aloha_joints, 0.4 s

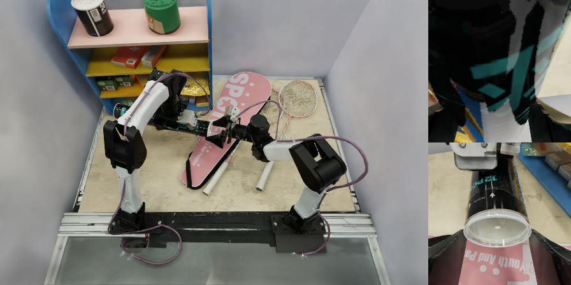R joints 31 101 43 56 -43 -3, 329 26 164, 28 96 -3, 96 -28 1, 67. L joints -21 116 111 -85 -6 83, 375 221 156, 3 9 -100, -97 23 -1, 66. Camera -166 10 954, 49 0 -87, 1 -100 0
[-0.372, 2.025, 1.934, -1.479, -0.101, 1.447, 0.77, 0.538, 1.768, 0.757, 0.974, -0.751, -0.048, 0.78]

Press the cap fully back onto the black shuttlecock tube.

[-0.376, 2.029, 1.937, -1.498, -0.092, 1.462, 0.29, 0.536, 1.757, 0.748, 0.986, -0.745, -0.054, 0.73]
